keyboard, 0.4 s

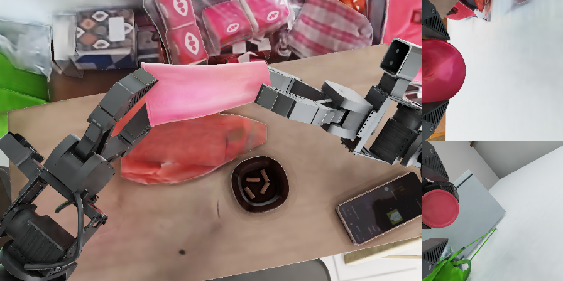R 53 529 241, -93 -33 16, -13 71 69, 86. L -75 526 231, 63 0 78, 0 -100 0, 87. Camera 782, 0 96 28, 100 0 0

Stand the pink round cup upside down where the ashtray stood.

R> a2 w1 x44 L> a1 x16
